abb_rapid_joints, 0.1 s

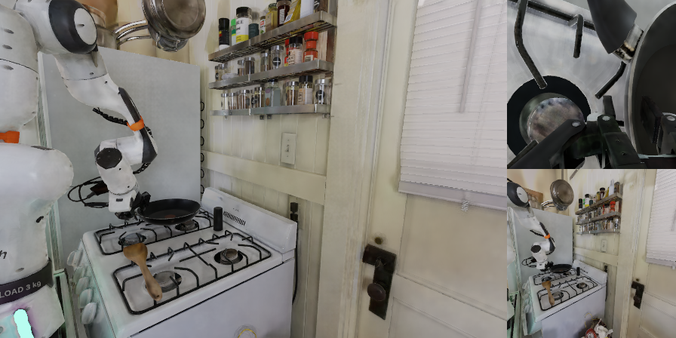R joints 48 10 1 -143 157 166 -31, 334 365 97, 35 54 -76, 88 9 47, 26. Camera 76 -645 464, 63 75 -17, 77 -64 3
MoveAbsJ [48.1,9.7,0.5,-143.4,156.5,166.2,-31.3], vmax, fine, tool0;
g_MoveTo 26.5;

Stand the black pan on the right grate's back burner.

g_MoveTo 0.0;
